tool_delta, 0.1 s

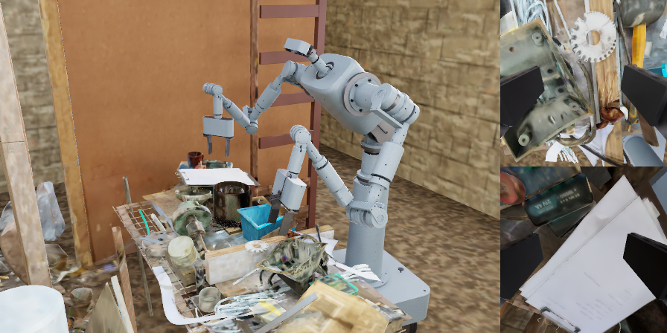R -154 721 2178, 0 100 0, 91 0 -42, 88. L 91 714 1384, -24 97 -9, -32 1 95, 87. Camera 896, 0 34 94, 100 0 0

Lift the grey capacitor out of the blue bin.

R500500500500500500499 L498511499498501506500
